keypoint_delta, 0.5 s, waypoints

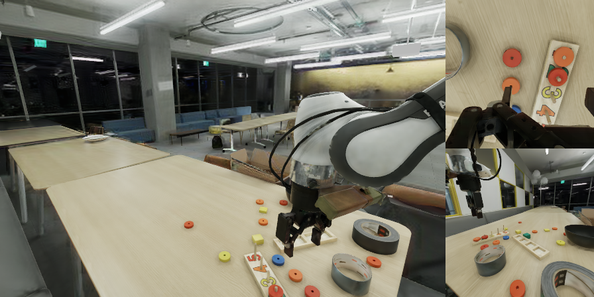R 178 350 425, -2 100 0, -89 -2 -45, 78. Camera 500, 0 25 97, 100 2 0

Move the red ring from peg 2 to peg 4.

R443600504508499480503502517
